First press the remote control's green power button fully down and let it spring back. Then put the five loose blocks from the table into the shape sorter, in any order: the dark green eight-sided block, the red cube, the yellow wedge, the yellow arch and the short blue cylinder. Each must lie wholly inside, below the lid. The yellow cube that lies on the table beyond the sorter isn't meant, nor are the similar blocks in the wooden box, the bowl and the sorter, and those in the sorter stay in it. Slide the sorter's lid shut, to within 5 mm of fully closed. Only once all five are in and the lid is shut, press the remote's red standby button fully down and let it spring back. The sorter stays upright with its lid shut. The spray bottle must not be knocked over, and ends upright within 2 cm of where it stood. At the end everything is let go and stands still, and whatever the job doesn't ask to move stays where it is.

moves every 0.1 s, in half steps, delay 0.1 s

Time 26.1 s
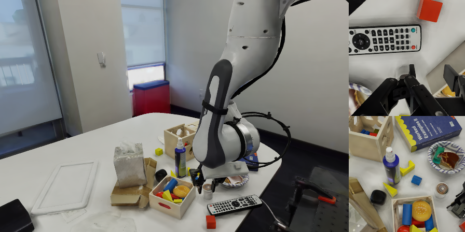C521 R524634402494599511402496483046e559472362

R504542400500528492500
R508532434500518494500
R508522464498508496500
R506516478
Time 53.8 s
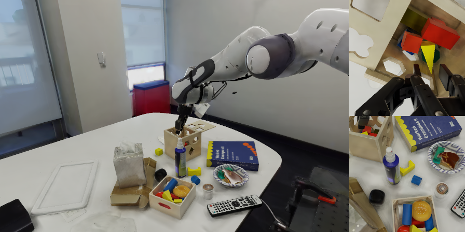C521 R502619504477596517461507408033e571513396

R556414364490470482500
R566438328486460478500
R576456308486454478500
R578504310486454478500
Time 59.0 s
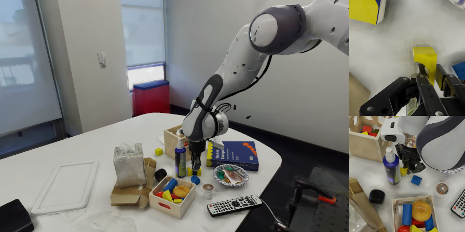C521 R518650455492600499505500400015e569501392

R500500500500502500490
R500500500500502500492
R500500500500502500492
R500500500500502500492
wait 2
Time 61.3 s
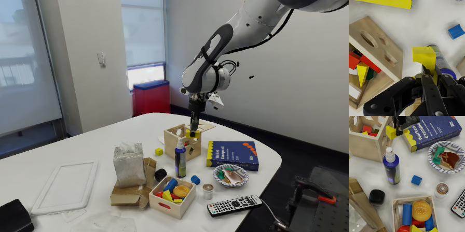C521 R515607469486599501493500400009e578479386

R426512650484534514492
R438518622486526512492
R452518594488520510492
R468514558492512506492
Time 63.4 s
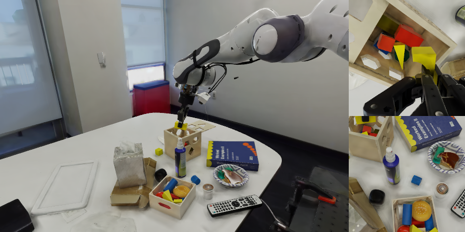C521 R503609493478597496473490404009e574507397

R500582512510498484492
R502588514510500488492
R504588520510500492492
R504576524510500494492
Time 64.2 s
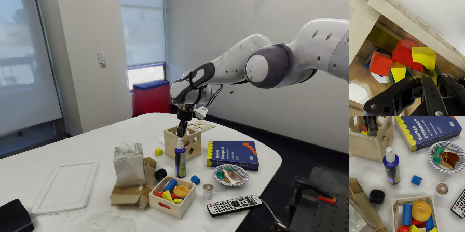C521 R503629491483598496474492404009e571523397

R500502522510500494509
R502502520510500494509
R504504518510500494500
R504506512508500494500
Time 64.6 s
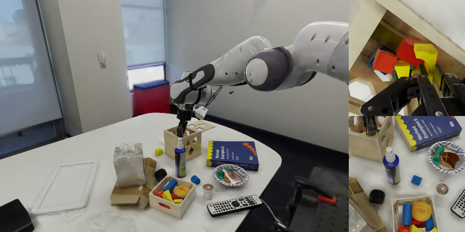C521 R503629493484599498474493404017e571524397

R500504508506500496500
R500502504
hold
hold
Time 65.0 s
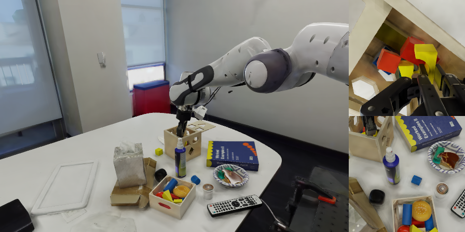C521 R503629494486599501474497404017e571525397

hold
R510476486
R518450474
R518424470
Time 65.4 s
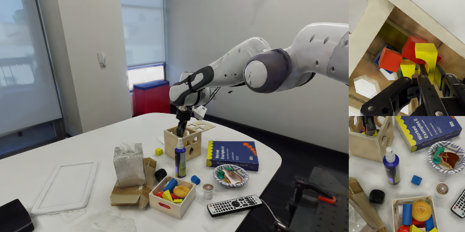C521 R503629495485599502473498404017e571524397

R520400466
R526388446494488500500
R534390426494478500500
R548420390496460502510
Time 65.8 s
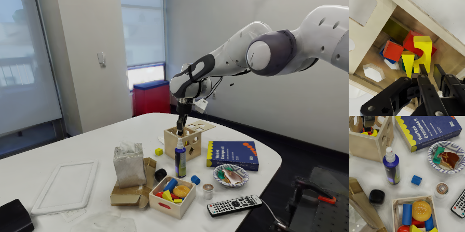C521 R503618495485599504474500403017e571512396

R558446360496448504510
R566484332496436506516
R574510316496428506508
R580528304498424506514
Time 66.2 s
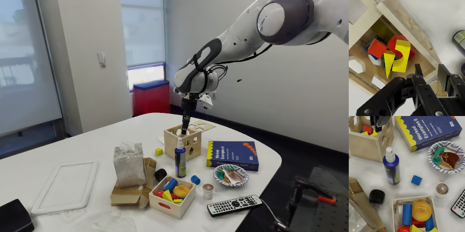C521 R508613482483599501497500400033e575494393

R584536298500424508507
R574550312502432508511
R562562328504440508505
R536578368502456506505
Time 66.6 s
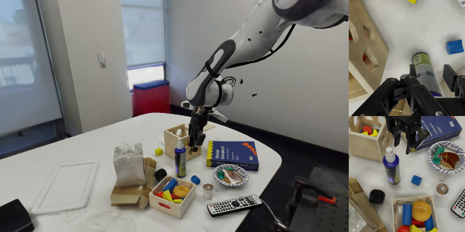C521 R517624459481598495530501405046e582485392

R512590402502468506500
R496578436500480504500
R488568458500488504500
R488538476500492504500
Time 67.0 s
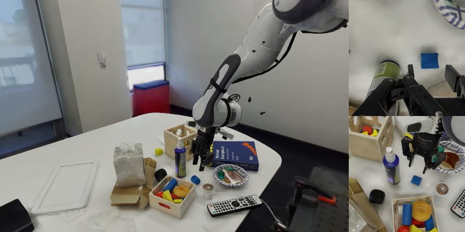C521 R521638445481598493543502410049e583487394

R488512488500492504500
R486494496500494504500
R488486498500494504500
R488486496500494504500
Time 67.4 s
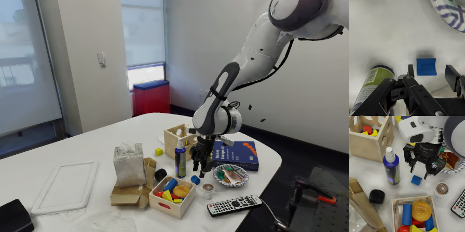C521 R521643443480598493544502410049e582491395

R490488494500494504500
R492490494
R498490496
R502492498
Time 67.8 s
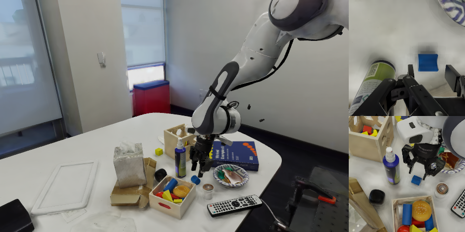C521 R519642443479598493546503411049e582491395

R504494500
R504494498
R504496496
R502496494
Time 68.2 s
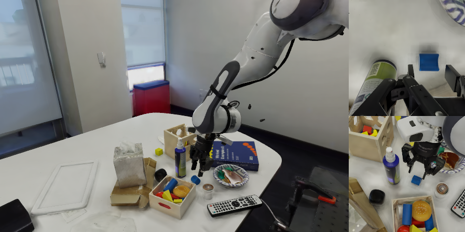C521 R519642444478597493546503411049e583490395

R502498494
R502498494
R504498494
R502498496
hold
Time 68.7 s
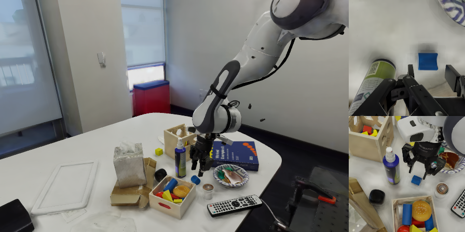C521 R519641443479597492546503411049e583490395

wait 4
R494522500
R488542498
R484560496
R478572496
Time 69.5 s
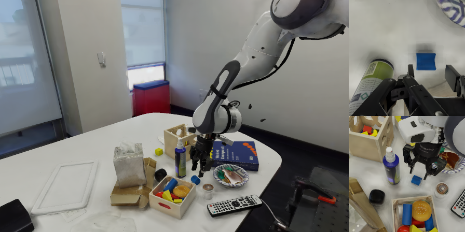C521 R520642442479597492546502411049e582491395

R480562502
R486546508
R490530514
R492520516
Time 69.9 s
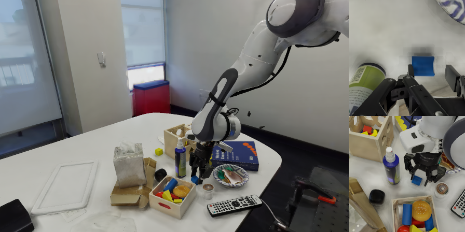C521 R519648439479597490546501411049e581495397

R492516518
R492516518
R492518516
R492518516
R492518514504502498460
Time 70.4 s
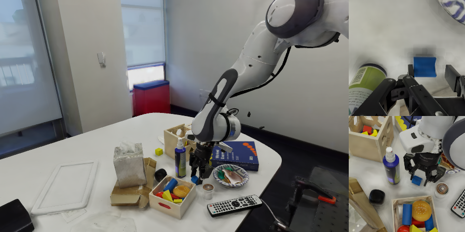C521 R518649440479597491546502411049e581495397

R494514510502500498460
R494510506502500498460
R496504502500500500464
R500502500500500500468
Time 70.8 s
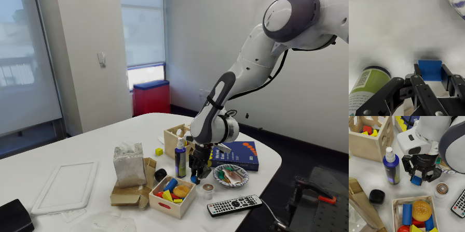C521 R517650441479597493546503411032e579497397

R504502498500500500468
R504502498500500500468
R504502498
R504502498
R504502498
R504502498
R514478496
R524456496
R534420500
R540384504
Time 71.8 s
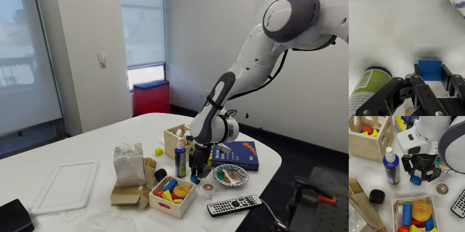C521 R518650442479598493545503411032e580496396

R536358514500500500490
R532344518498502500490
R520344538498508498490
R510348560500514498490
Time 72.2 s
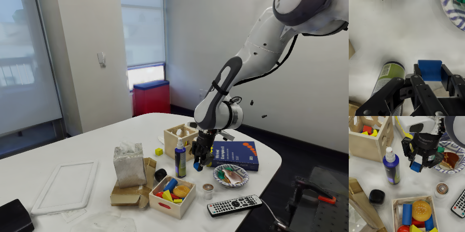C521 R521635449478597497543507410032e584487394

R494360584502520498490
R484374606502524498490
R474398626504526498490
R466420640506528498490
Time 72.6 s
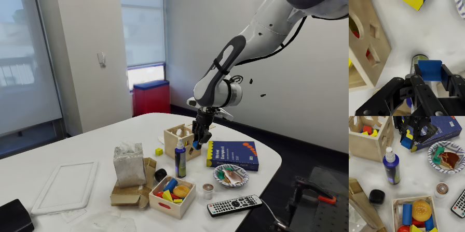C521 R520617464477597503533511406032e586479391

R456448654506530500490
R448472666506532502490
R444498672506530502490
R442514674506528504490
